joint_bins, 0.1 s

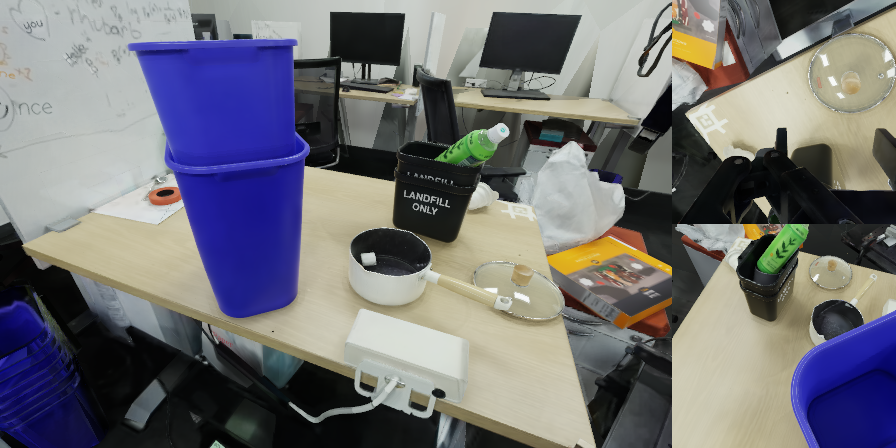R joints -9 -46 -8 -161 -17 127 -9, 337 -133 333, 19 -20 -96, 0 98 -20, 66. Camera 260 508 465, 66 -54 -53, -62 -78 2

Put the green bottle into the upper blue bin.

131 143 128 137 134 143 136 157
